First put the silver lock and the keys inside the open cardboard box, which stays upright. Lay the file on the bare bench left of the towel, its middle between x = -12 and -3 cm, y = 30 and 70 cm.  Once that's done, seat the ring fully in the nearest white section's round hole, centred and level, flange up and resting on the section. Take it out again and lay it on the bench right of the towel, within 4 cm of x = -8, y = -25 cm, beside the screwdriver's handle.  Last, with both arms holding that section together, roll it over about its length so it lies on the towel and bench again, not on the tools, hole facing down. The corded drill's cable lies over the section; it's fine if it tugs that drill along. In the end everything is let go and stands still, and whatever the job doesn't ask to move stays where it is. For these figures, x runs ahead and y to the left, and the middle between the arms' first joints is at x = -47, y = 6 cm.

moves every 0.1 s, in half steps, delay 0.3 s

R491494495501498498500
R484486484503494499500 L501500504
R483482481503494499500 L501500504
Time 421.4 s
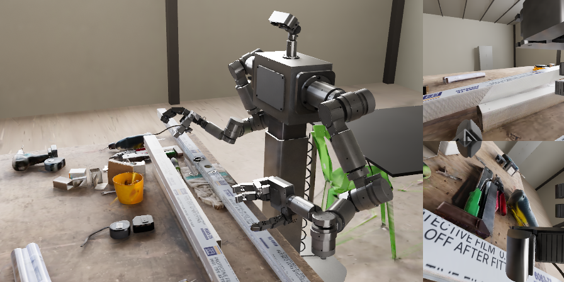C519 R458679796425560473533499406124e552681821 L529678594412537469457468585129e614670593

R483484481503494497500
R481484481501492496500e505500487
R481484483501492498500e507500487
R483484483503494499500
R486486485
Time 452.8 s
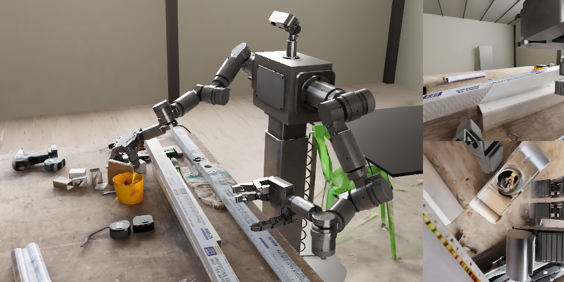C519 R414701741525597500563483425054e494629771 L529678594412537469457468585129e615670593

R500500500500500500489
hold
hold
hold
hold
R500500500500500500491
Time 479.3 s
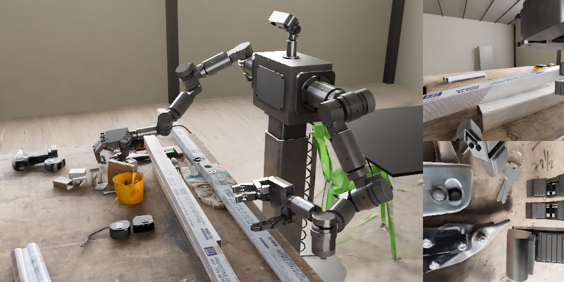C519 R387706763489599499596510475038e479629815 L529678594412537469457468585129e615670593

hold
R501504496501502498500
R502510494
R502510494
R501506498
R502506501
R500506500
R500504500500502500496
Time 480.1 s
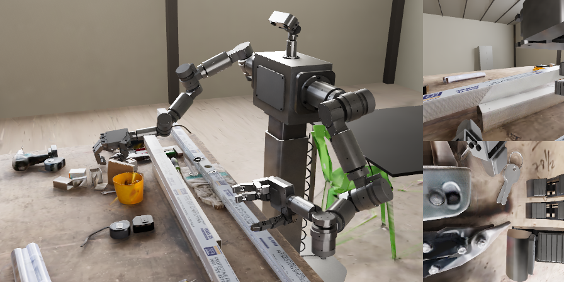C519 R387707763490599499596510474039e480630814 L529678594412537469457468585129e615670593

R500504500
R500506500500500500495
R500506500
R500506500500500500495
R500506500
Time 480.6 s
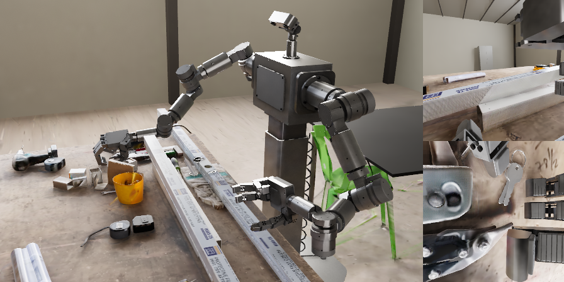C519 R387708763490599499596510474033e480631813 L529678594412537469457468585129e615670593

R500504500500500500492
R500502500500500500493
hold
hold
hold
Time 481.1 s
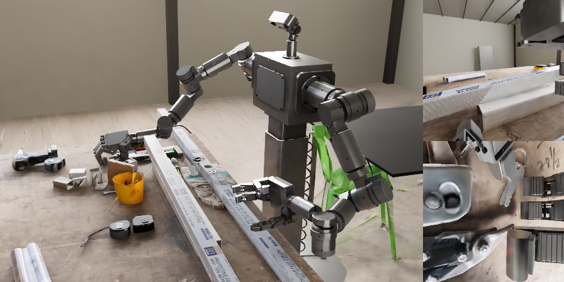C519 R387709763489599499596510474020e481632812 L529678594412537469457468585129e615670593

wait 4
R499500496500494500500
R497500490500488500500
R495500490502486501500
R496500494502488501500
R496498494500490500500
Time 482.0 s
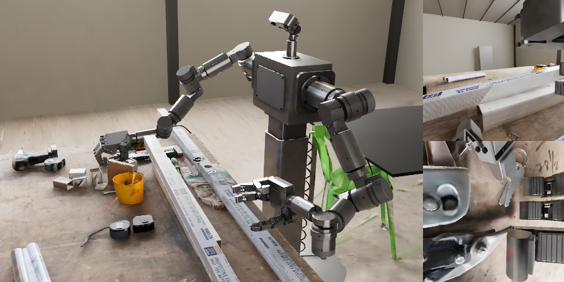C519 R387709761489599498597510476020e481632812 L529678594412537469457468585129e615670593

R496500492500492500500
R496500494502492501500
R498500495502492501500
R498500495500492500500
R498498495500492500500
